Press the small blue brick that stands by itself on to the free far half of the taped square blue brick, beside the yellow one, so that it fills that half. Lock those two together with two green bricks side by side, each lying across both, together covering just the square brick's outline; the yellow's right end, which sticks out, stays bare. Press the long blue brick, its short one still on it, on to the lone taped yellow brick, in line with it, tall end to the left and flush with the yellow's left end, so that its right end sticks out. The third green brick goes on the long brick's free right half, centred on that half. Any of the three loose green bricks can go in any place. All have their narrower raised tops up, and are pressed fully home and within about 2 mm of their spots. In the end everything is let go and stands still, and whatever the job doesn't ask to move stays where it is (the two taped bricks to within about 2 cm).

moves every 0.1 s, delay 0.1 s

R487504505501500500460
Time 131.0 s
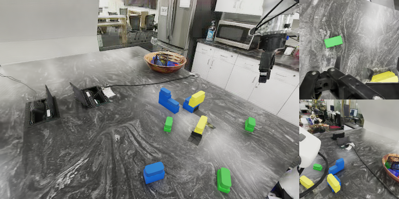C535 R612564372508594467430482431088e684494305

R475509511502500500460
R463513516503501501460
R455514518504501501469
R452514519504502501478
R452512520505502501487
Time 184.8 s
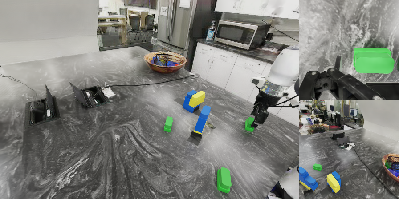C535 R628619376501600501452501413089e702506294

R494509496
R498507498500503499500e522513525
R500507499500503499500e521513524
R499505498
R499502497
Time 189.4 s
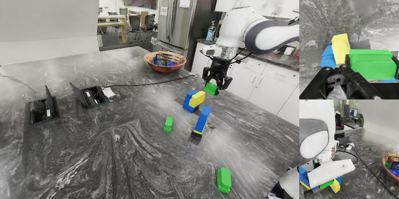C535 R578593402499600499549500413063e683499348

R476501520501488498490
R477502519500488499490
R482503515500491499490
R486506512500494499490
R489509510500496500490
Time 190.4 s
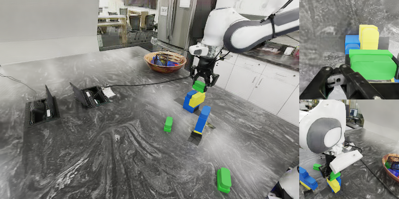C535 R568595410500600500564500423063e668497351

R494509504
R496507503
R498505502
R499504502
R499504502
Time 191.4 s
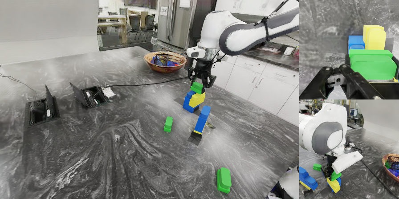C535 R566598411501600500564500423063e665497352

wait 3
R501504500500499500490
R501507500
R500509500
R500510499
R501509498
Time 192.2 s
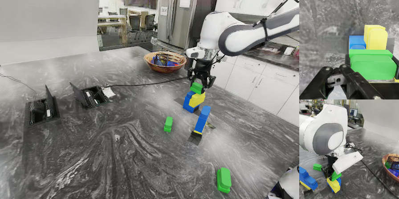C535 R566599411500600500564500424063e664497352

R501508498
R502507498
R502506498
R502506498
R501506498
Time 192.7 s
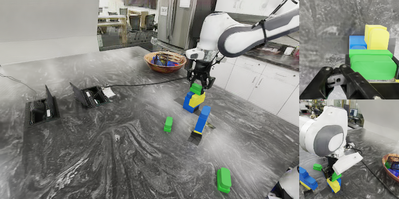C535 R566600411500600500564500424063e664497353

R501506498
R501505498
R501504499
R501502500
R501502501
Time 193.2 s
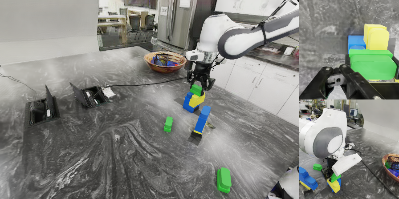C535 R566601411500600500565499424063e664497353

R501501502
R501502502
R500504502
R500506501
R500508501
R501510500
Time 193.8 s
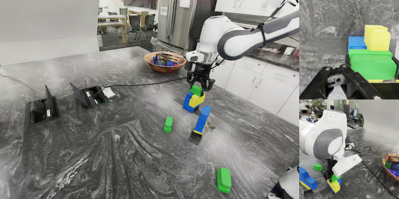C535 R566602411500600500565500424063e664497353

R501511500
R501512500
R501512500
R501509500
R501506500
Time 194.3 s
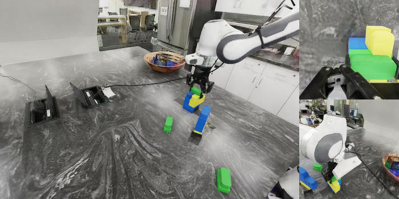C535 R566606411500600500565500424063e663498354

R501504500
R501504500
R501504500
R501504500
R501504500
R501504500
R501504500
R501504500
R501504500
R501504500
R501504500
R501502500
R501501500
R501501500500500500526
R501501500500500500526
R501501500500500500526
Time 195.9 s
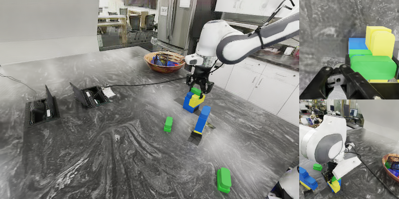C535 R566606411500600500565500424066e663498354

R500500500500500500519
R500499500500500500510
hold
hold
hold
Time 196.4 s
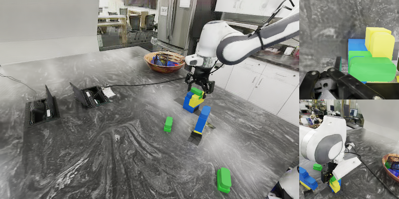C535 R567606411501600500565500424089e663498354

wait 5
R499484499
R499470499
R501458498
R502452497499502500500
R503456486498506500500
R504461474498510500500
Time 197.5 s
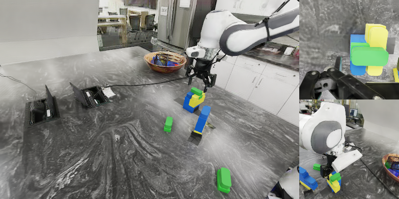C535 R565593411500600502565502424089e667497351

R504473461497512499500
R504483453497513499500
R505495448497514499500
R506503445497514499500
R508508445497514499500
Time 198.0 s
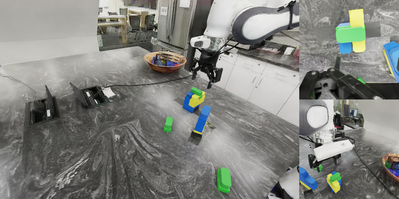C535 R564584399499600503554503416089e672496348

R509509446497514499500
R509509447497514499500
R509509447497514499500
R508510447498514499500
R508510447498514499500
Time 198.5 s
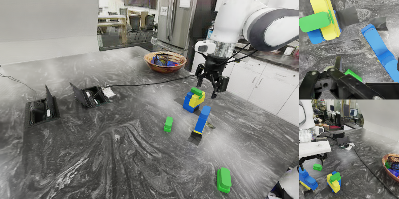C535 R564585379499600502537502407089e679496345

R508510447498514499500
R508511448497514499500
R508511448497514499500
R507511448497514499500
R507511448497514499500
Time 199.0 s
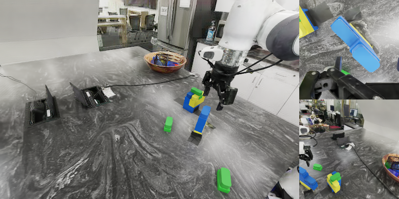C535 R564585363499600503523503403089e682497343

R506512448497514499500
R506512448497514499500e503496486
R506513449497515499500e502496485
R506513449497515499500
R506514450497515499500
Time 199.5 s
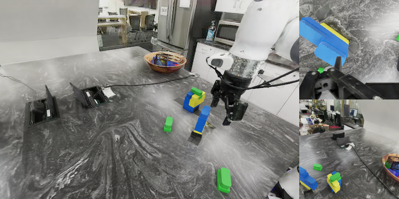C535 R564585345499600502506502400089e684496340

R506516450497515498500
R507517451497515498500
R506521451497514498500
R506524452497514498500
R505530453498514498500
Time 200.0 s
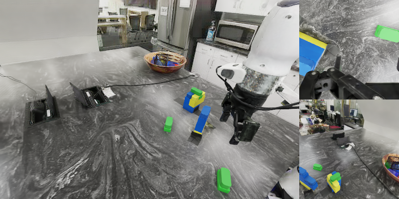C535 R565587327498600502489502401089e683495337

R505535455498515497500
R504541462498514497500
R504542470498512496500
R504540478498511496500
R504531486498508496500
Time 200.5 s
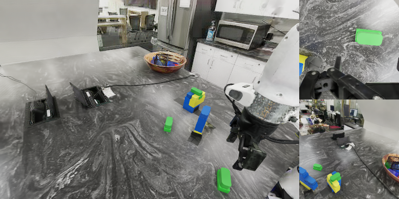C535 R565596314497600502474501403089e680494335

R504528490498506496500
R504526492498504497500
R504526493498503497500
R505525493498503497500
R506524494498503496500
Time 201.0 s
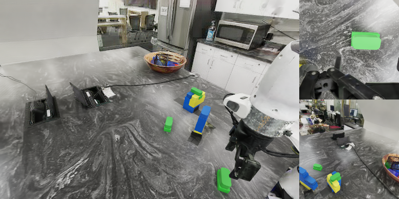C535 R564602312497600502469501405089e676493333

R506523494498503496500
R505523494498502496500
R505522494498502497500
R505519495498502497500
R506517495498502497500
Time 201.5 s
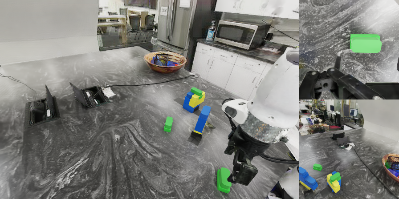C535 R564606311497600502468501405089e674492332

R506514496498502496500
R506513496498502496500
R506513496498502496500
R506512496498502496500
R505511497499501497500
